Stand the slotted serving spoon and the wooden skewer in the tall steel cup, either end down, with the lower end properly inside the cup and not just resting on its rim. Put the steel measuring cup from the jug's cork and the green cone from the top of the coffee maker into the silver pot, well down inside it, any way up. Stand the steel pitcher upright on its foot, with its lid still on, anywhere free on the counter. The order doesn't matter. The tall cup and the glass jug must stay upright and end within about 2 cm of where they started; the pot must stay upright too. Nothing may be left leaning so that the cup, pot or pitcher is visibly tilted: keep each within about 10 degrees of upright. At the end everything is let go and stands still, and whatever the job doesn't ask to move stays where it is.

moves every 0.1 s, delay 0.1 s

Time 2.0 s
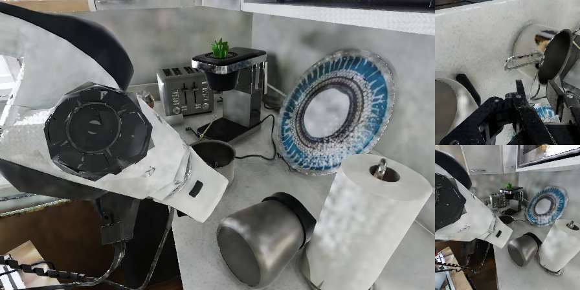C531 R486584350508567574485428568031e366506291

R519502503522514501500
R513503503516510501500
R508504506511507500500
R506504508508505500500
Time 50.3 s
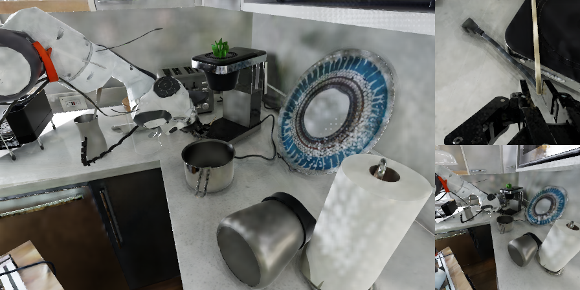C531 R478622467516578561596502472022e404520352

R513512517501501497500
R513513517501501497500
R512512515
R512510513
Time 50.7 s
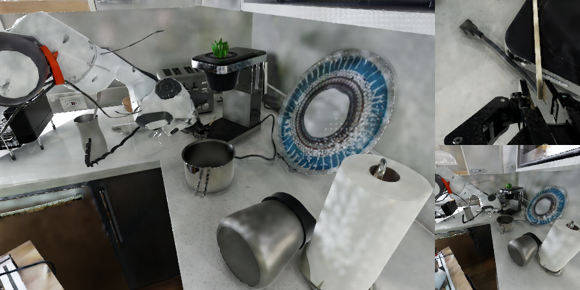C531 R479624469516578561596502472022e405522354

R512507511
R511505510
R511504510
R509505509
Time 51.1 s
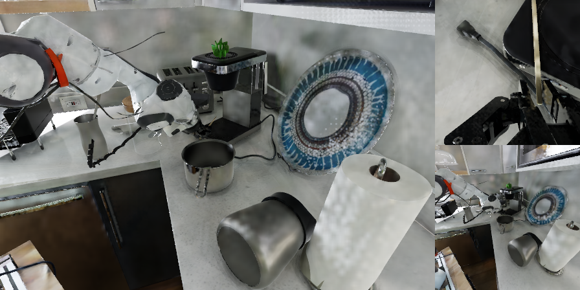C531 R480625471518577561596501471022e407523355

R506505506
R504504504500500499478
R502501501500500500478
R500500500500500500481
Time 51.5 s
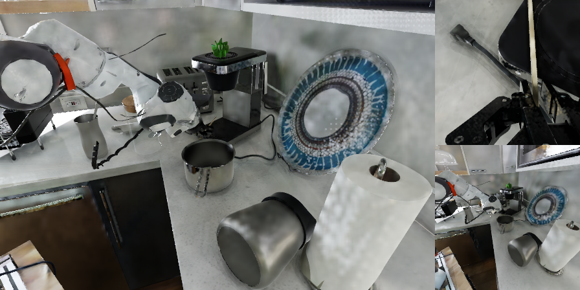C531 R482626473519577562596500471010e408525356

R499499499500500500491
R499499498500500500495
R498499498500500501495
R498499498500500501495
R498499498
R498499498
R498499498
R498499498
R498499498
R498499498
R498499498
R498499498
R497499499
R497499499
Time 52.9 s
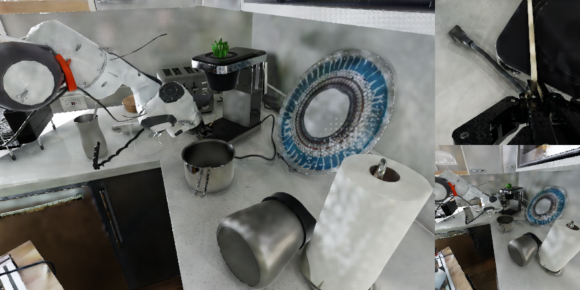C531 R482626473519576562596500471006e408525356

R497499499
R498499499
R498499498
hold
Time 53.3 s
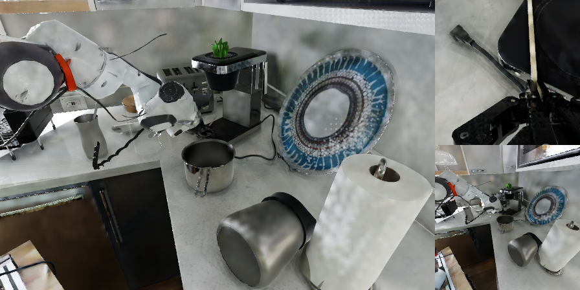C531 R482626473518577562596500471006e408525356

hold
hold
hold
hold
